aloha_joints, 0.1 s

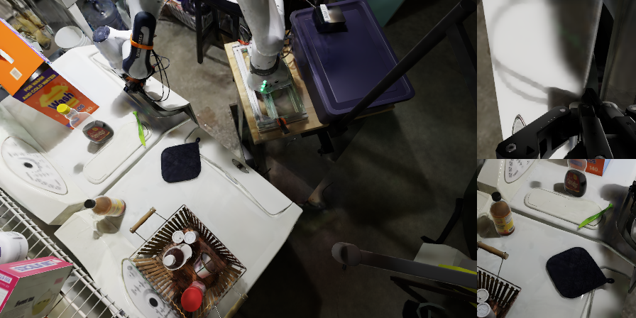R joints -16 31 7 -119 -5 149 49, 580 -83 -32, -1 1 -100, 80 60 0, 0. Camera 289 637 930, -7 -26 -96, -96 26 0
[-0.273, 0.536, 0.121, -2.074, -0.093, 2.606, 0.849, 0.00]

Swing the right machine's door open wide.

[-0.361, 0.402, 0.120, -2.292, -0.102, 2.693, 0.709, 0.00]
